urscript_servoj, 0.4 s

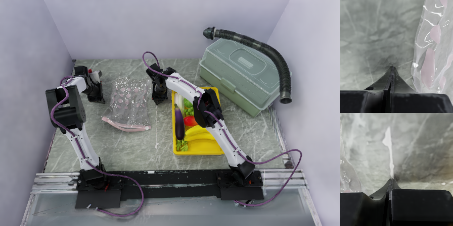R joints 40 149 136 -58 1 43, 411 64 16, 25 18 -95, -4 -98 -20, 0. L joints 13 117 79 -31 16 6, 422 352 17, 40 -20 -89, 1 -97 22, 0. Camera -206 22 942, 51 -2 -86, -2 -100 1
servoj([0.6988, 2.6078, 2.3665, -1.0190, 0.0216, 0.7538]) # right
rq_move(255) # right
servoj([0.2194, 2.0386, 1.3727, -0.5361, 0.2830, 0.1041]) # left
rq_move(255) # left

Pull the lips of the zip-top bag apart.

servoj([0.7505, 2.5502, 2.3318, -0.9537, 0.1158, 0.7961]) # right
servoj([0.1583, 1.9416, 1.3909, -0.6455, 0.3198, 0.0403]) # left
rq_move(254) # left
